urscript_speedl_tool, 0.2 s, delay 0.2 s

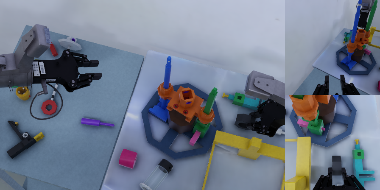R 257 987 372, -48 87 15, 31 1 95, 20. L -105 884 452, 91 36 22, 23 1 -97, 24. Camera 1031, 0 91 41, 100 0 0

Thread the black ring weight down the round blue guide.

speedl(in_tool([0.174, 0.014, -0.128, -0.29, 0.86, -0.02]), a=5) # right
rq_move(255) # right
speedl(in_tool([-0.009, 0.003, 0.000, 0.02, 0.47, -0.01]), a=5) # left
rq_move(165) # left
